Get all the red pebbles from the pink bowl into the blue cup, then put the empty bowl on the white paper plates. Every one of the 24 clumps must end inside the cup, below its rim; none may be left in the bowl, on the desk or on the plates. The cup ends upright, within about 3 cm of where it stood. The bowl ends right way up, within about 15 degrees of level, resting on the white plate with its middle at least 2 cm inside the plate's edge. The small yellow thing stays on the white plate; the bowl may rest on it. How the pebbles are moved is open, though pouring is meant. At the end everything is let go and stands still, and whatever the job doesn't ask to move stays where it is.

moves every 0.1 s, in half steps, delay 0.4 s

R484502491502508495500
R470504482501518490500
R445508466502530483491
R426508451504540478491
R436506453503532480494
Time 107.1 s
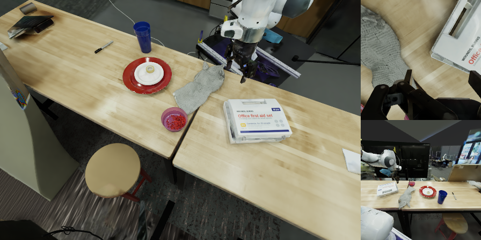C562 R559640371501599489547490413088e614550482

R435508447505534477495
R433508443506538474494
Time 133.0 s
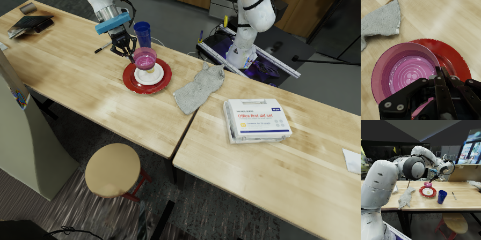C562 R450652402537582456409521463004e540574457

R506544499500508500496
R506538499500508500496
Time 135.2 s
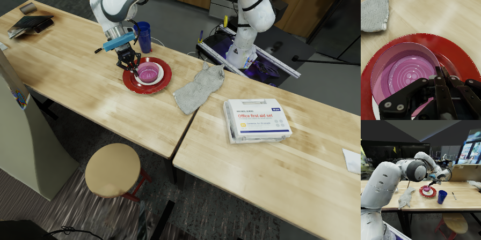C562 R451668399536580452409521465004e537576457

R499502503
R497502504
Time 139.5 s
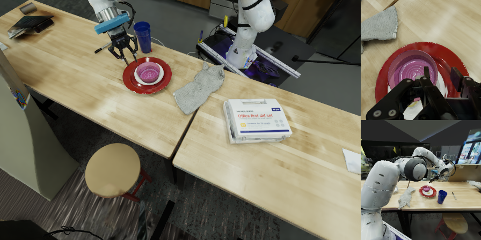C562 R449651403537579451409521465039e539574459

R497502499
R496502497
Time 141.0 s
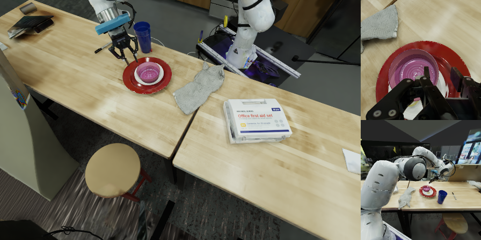C562 R449652403536580452409521465039e539574459

hold
hold
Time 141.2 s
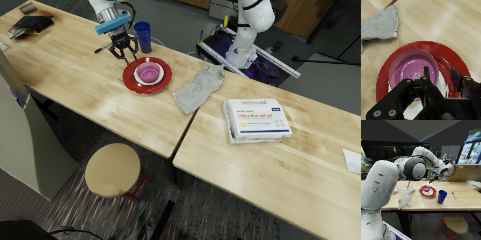C562 R449652403536580452409521465039e539574459

hold
hold
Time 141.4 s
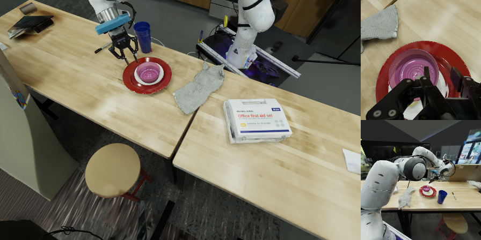C562 R449652403536580452409521465039e539574459

hold
hold
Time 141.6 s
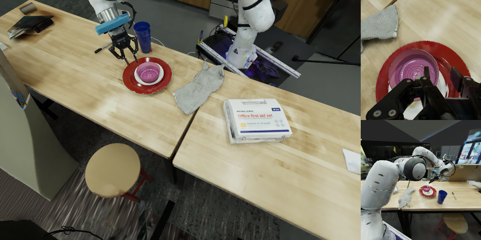C562 R449652403536580452409521465039e539574459

done
